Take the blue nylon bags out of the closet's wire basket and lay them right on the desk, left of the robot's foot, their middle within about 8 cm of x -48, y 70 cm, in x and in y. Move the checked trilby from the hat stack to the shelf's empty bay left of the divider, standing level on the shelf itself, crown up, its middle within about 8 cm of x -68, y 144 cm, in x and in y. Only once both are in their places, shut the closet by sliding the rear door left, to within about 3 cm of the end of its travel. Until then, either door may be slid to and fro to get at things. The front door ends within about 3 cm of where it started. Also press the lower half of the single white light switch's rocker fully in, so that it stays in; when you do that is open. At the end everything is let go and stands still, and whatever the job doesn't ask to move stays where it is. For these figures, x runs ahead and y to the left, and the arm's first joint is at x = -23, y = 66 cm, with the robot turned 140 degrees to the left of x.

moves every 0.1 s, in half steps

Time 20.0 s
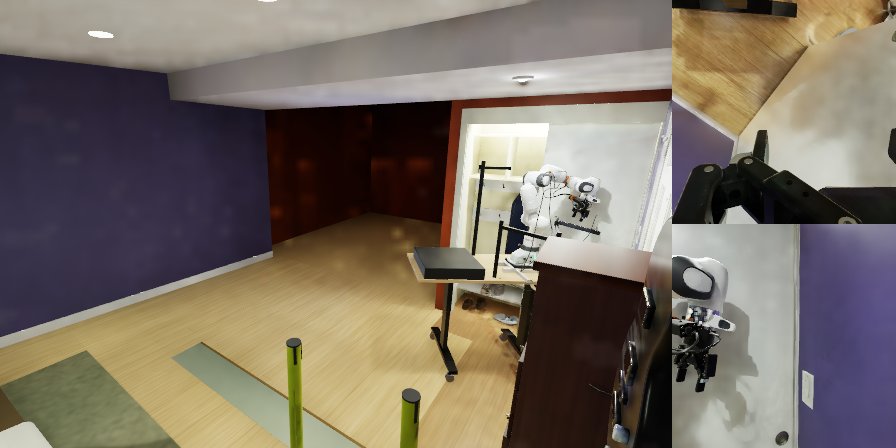C515 R980672920485598513498487599088e873586894

R525506483501506489460
R550512466503510479460
R566516454503514473460
R573518443503516470460
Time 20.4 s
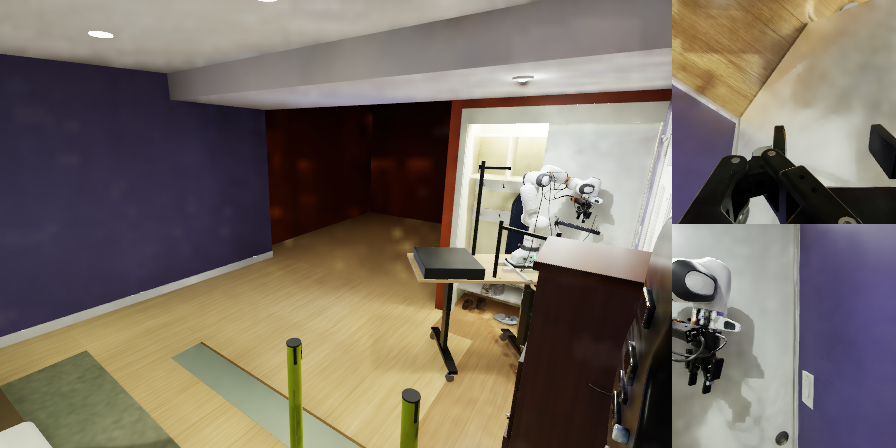C515 R987674916495599514502486599060e873586893

R576518441503516468460
R573516443503516468460
R573516443503516468460
R574516445503516468465
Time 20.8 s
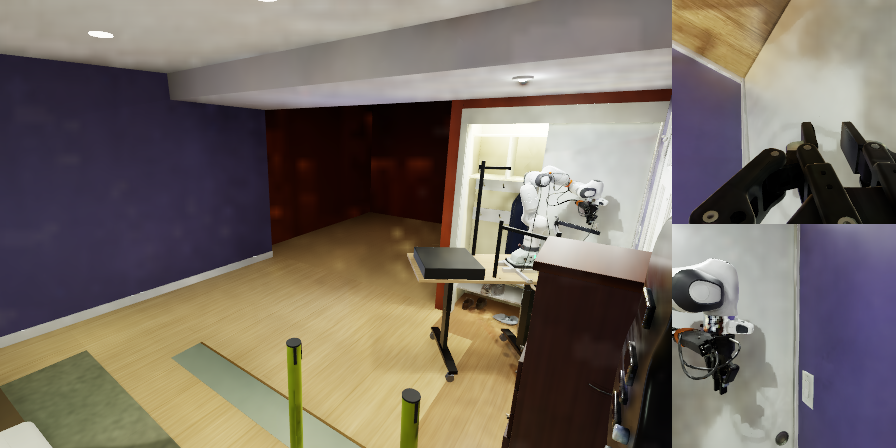C515 R999676908513598515508484598021e873585893

R572516449503514468475
R575518449506514468485
R578518449506516468495
R575518449506516468500
